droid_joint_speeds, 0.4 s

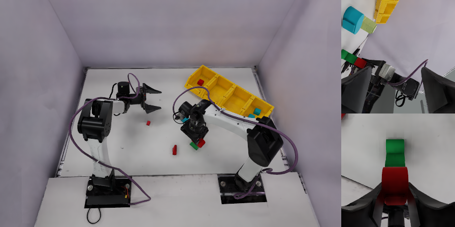R joints 44 97 71 -62 0 0, 196 -113 83, 3 3 -100, 70 -71 0, 31. L joints -9 118 63 25 67 -95, 400 76 136, 20 -96 -19, 55 -5 83, 82. Camera -159 38 931, 51 -2 -86, -2 -100 1

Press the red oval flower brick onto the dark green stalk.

[0.00, 0.00, 0.00, 0.00, 0.00, 0.00, 0.49, 0.00, 0.00, 0.00, 0.00, 0.00, 0.00, 0.14]
